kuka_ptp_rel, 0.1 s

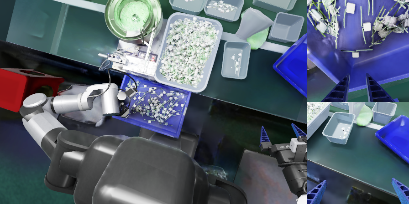R joints 55 -48 -43 -126 -110 45 -146, 243 -418 212, 74 30 -60, 40 -92 2, 103. L joints -15 63 -50 -135 50 92 50, 101 246 24, -20 4 -98, -45 -89 5, 28. Camera 240 -38 1000, -5 14 -99, 27 -95 -15

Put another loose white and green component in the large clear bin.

L: PTP_REL {A1 -1.24, A2 -2.19, A3 -1.53, A4 2.17, A5 -0.58, A6 1.95, A7 0.00}
L: GRIP(23.2)
